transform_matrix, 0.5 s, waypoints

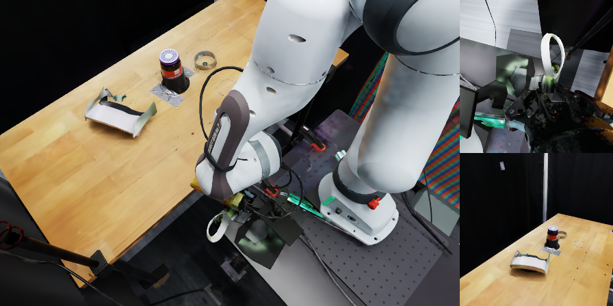R 172 260 14, -26 19 -94, 93 29 -20, 42. Camera -18 439 851, 35 -30 -89, -65 -76 0
matrix: -0.240 0.935 -0.263 0.172 0.935 0.295 0.195 0.260 0.260 -0.199 -0.945 0.014; gripper: 0.042

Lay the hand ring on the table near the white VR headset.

matrix: -0.247 0.937 -0.247 0.173 0.935 0.297 0.193 0.263 0.254 -0.183 -0.950 0.008
